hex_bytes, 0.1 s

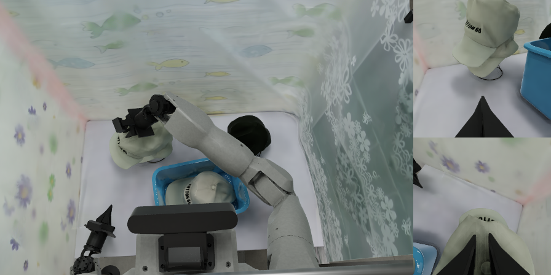R -269 1092 435, -67 73 -17, -40 -16 90, 16. L -346 1252 206, 28 11 95, 96 1 -29, 0. Camera 1408, 0 93 36, 100 0 0

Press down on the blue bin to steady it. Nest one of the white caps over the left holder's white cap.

7C08048388087C87FEFFF800800800800800800FFF
